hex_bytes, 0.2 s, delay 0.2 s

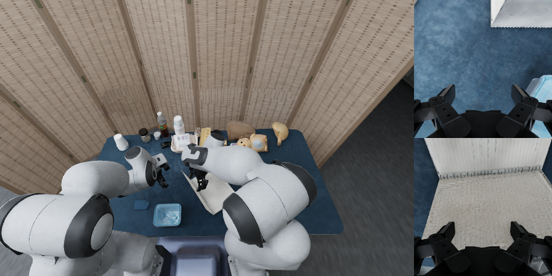R -81 924 439, -37 89 -26, 49 -5 -87, 85. L -257 944 471, 18 98 11, 55 -1 -84, 85. Camera 1082, -1 77 63, 100 1 0

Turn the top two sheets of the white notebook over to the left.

73D8107407FA88080B0037B77BD7F18067D7803001
